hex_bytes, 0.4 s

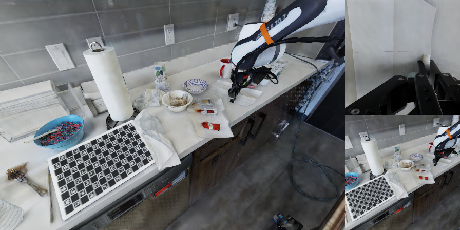R 295 437 617, -1 100 1, -68 0 -73, 9. Camera 450, -4 65 76, 100 5 0

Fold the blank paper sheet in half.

8E98476817F48007F7FEC
